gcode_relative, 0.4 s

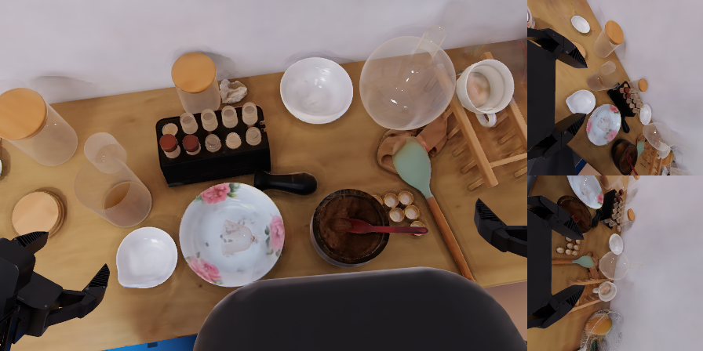R 264 -345 246, 79 19 -59, 24 -97 0, 94. L 263 288 220, 60 -34 -72, -58 -81 -10, 94. Camera 124 32 916, 30 -4 -95, -14 -99 0

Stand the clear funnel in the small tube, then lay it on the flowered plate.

T2 G91 G1 X4.4 Y-42.1 Z-15.6 A4.8 B4.6 C-14.0 S94.4
